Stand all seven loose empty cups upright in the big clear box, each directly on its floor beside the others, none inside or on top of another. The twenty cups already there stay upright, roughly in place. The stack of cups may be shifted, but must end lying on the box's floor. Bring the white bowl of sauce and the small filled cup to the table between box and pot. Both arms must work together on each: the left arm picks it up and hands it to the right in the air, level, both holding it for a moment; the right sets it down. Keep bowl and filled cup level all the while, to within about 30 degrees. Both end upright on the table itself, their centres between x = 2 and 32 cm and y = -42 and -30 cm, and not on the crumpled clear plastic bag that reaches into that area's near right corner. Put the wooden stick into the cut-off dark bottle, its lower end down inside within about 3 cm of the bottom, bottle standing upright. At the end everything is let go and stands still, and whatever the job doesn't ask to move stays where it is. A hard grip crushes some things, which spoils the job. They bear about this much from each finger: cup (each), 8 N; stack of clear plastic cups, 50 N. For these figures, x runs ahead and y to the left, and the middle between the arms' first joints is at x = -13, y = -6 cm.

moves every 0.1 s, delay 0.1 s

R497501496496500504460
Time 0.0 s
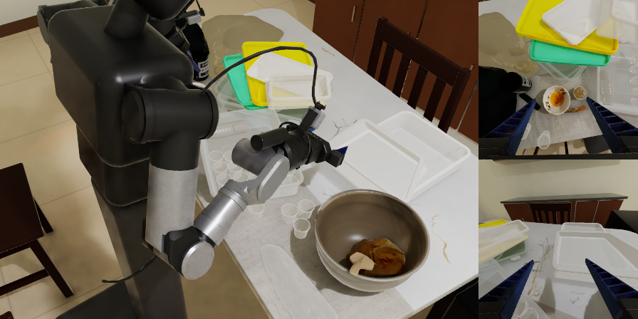C545 R559704480567528568571502429104e469694385 L463705571553583518534499406103e381684538

R495502492493500508460
R494497490491500509466
R492499488489501511484
R492497488489501512494
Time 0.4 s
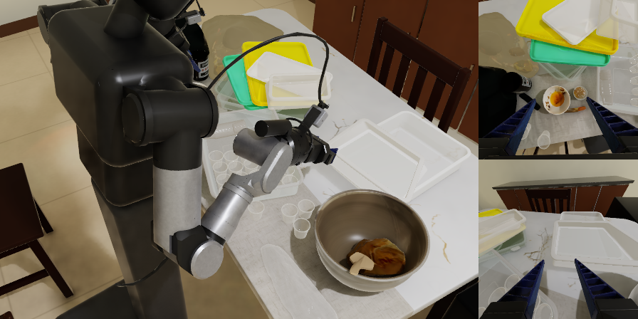C545 R557706477564542564570503429062e473694384 L463705571553583518534499406103e381684538

R492497488489500511500e540496506
R493497488488500511500e542494508
R493498488488500511500
R493497489489500511500
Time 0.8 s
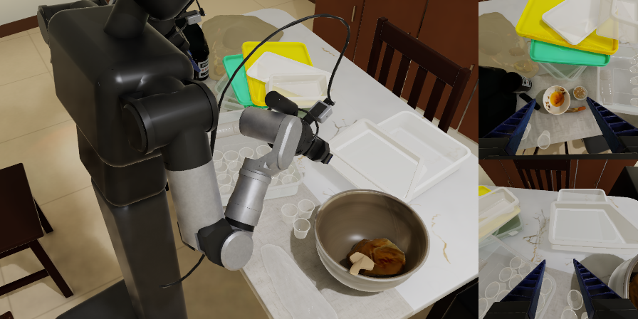C545 R553708470554565554569503428056e488693388 L463705571553583518534499406103e381684538

R491499488489501512500
R491499487488501512500e545478503
R490499487488500512500e557455482
R489500485487500511500
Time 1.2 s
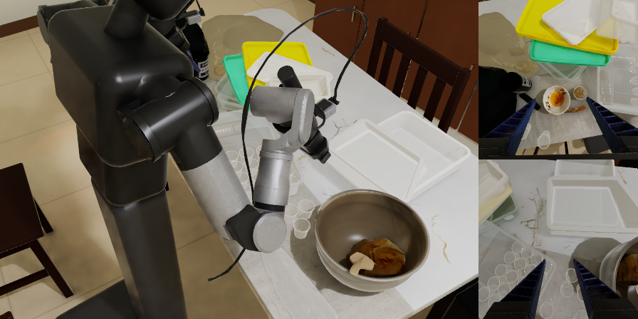C545 R548708465540582541568504426056e505687393 L463705571553583518534499406103e381684538

R488501484487500511500
R486501485487500511500
R486500485488501511500e527460499
R493500491493500507500e517472498
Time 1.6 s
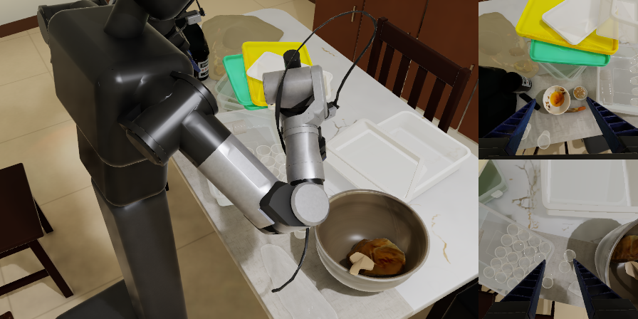C545 R540708458522595522567502426056e524667388 L463705571553583518534499406103e381684538

R495500493494500505500
R491501492493500507500
R492500493494500506500e510483503
R494500493495501505500e509481500
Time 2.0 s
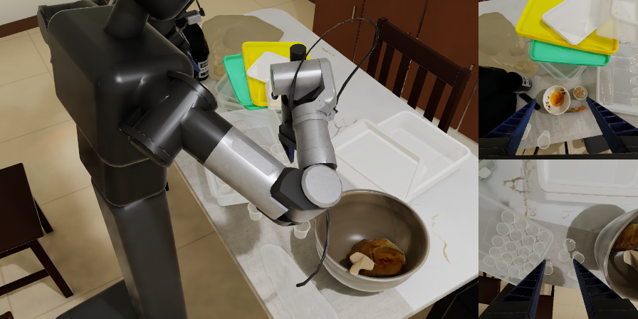C545 R537709454512598512567501426056e529659389 L463705571553583518534499406103e381684538

R495500495496501504500
R496500496496500504500
R495500495496500504500e506485502
R494500495496500504500e507480500
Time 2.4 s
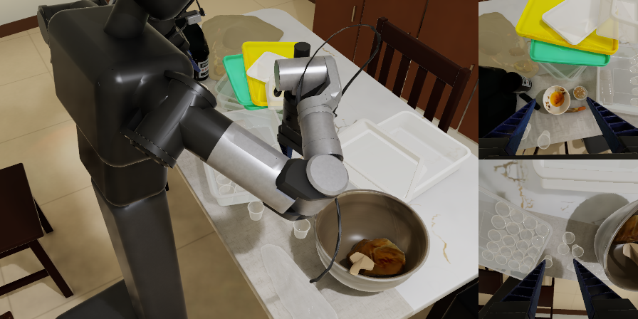C545 R534709452506600506566501425056e532654390 L463705571553583518534499406103e381684538

R497499496496500502500
hold
Re501495499
Re501495498
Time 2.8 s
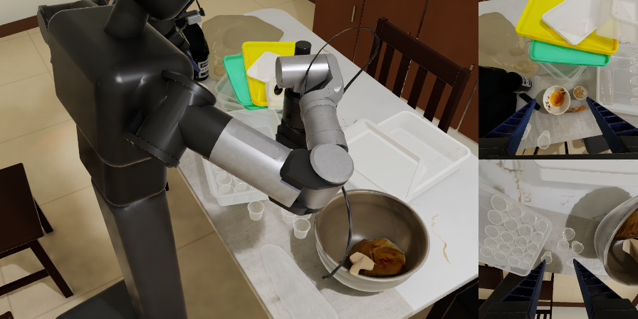C545 R533708451503600502567499425056e533650391 L463705571553583518534499406103e381684538

hold
hold
hold
R501502497500495500500
R501503495500488501500
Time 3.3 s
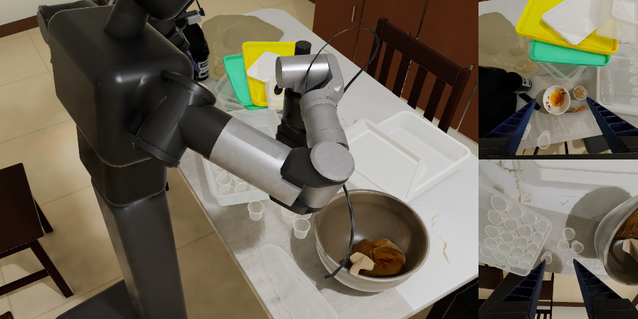C545 R533709451503600502568500426056e534648390 L463705571553583518534499406103e381684538

R501504492500484501500e501484490
R501505492500482500500e501479489
R502505491499481499500
R501505491499481500500
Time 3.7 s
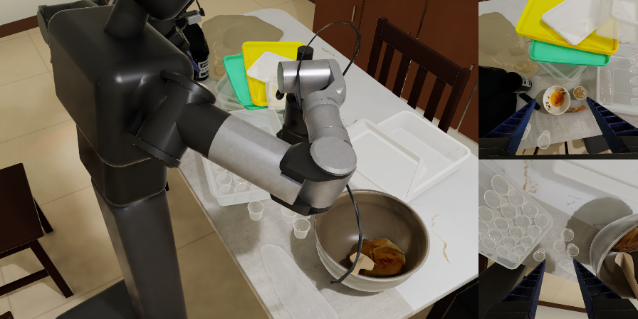C545 R534710448502600503584500445056e534644387 L463705571553583518534499406103e381684538

R501505491499482500500
R501505491499482500500e499484492
R501505492500481500500e499482492
R502505491500481500500
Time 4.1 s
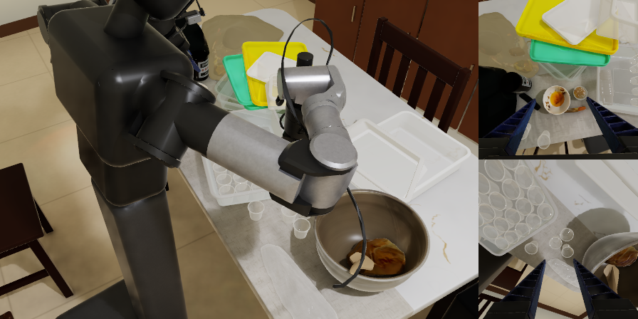C545 R534712445501600502596500471056e533640384 L463705571553583518534499406103e381684538

R501506491499482500500
R501507491499482500500
R501507492500481500500
R501507491500482500500
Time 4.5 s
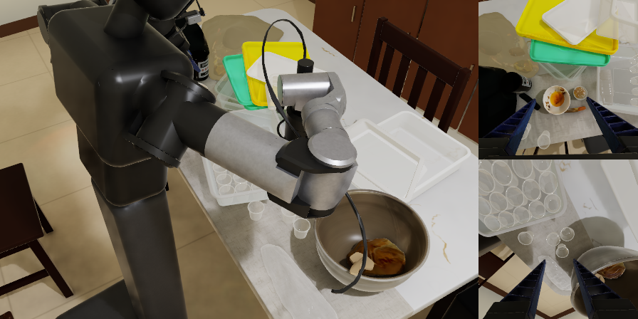C545 R535714442500600502600500499056e532637381 L463705571553583518534499406103e381684538

R501507491499482500500
R501508491499481500500
R501508491500481500500
R501508490499482500500
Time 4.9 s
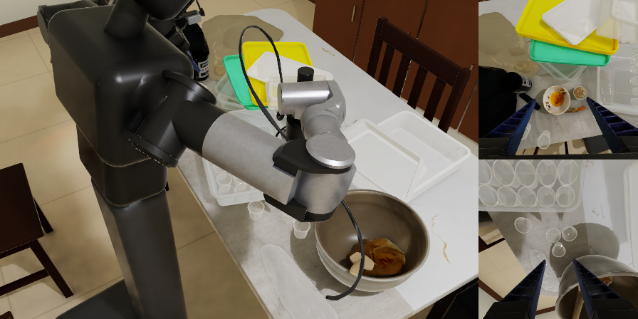C545 R536717438500600502596500528056e530636378 L463705571553583518534499406103e381684538

R501508491499482500500
R501508492500481500500
R501508492500481500500
R500508493499482500500
